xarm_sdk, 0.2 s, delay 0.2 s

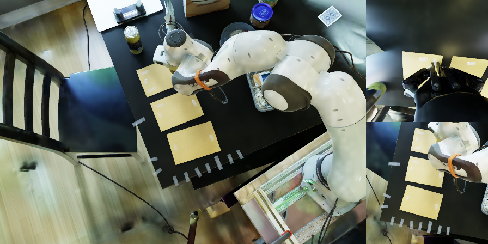R 624 226 18, -1 0 -100, -100 4 1, 13. Camera 152 485 1383, 22 -12 -97, -54 -84 -1
arm.set_servo_cartesian([624.0, 225.8, 18.0, 179.7, -0.1, -92.3])
arm.set_gripper_position(125)

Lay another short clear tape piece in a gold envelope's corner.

arm.set_servo_cartesian([622.5, 225.7, 16.8, 179.6, -0.1, -92.4])
arm.set_gripper_position(260)
